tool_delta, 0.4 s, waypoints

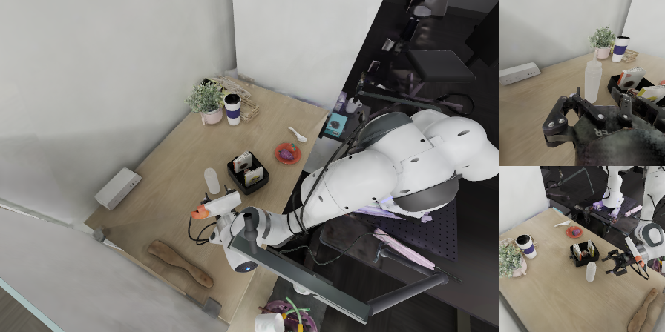R -132 757 358, -38 37 85, 92 2 40, 75. Camera 887, 0 85 53, 100 0 0

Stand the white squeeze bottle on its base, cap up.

R502503497499499498501
